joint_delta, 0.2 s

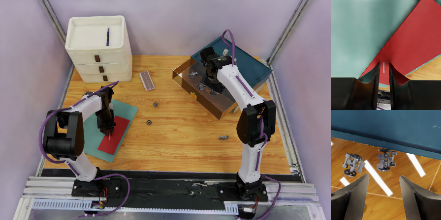R joints 20 115 108 -62 25 51, 434 -197 152, 44 -29 -85, -57 -82 -2, 54. L joints -4 97 58 -49 -4 -16, 252 290 25, 3 7 -100, 21 -98 -6, 12. Camera -164 1 957, 51 2 -86, 3 -100 -1

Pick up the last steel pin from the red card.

R516505584406507518499 L500500495505498502499
